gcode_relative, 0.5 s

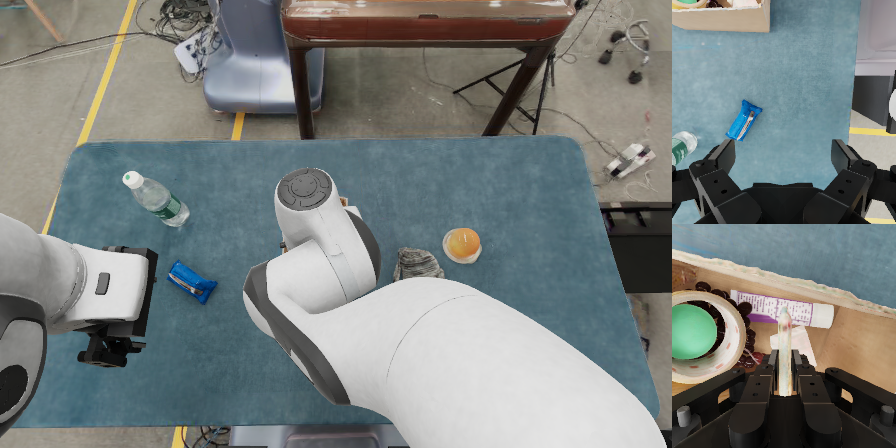R 459 12 129, -2 1 -100, -96 -29 2, 11. L 339 247 325, 4 -2 -100, -100 -1 -4, 85. Camera 247 -32 857, 39 1 -92, 0 -100 -1

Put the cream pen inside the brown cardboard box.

T1 G91 G1 X0.2 Y0.1 Z-37.4 A-0.3 B0.0 C0.5 S0.0
